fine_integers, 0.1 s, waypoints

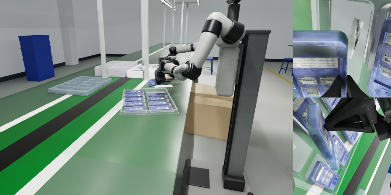R 425 -252 175, 22 81 -54, 22 50 84, 89. L 429 -156 94, 24 -50 -83, -32 77 -56, 5. Camera 130 1278 477, 25 -91 -32, -96 -26 0
42503,-25188,17458,4579,26420,14561,8890,42872,-15586,9427,-5801,28247,-8505,522

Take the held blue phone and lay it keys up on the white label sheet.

42176,-21907,16106,5846,25423,16831,8887,40686,-13097,10824,-6673,27358,-12787,0
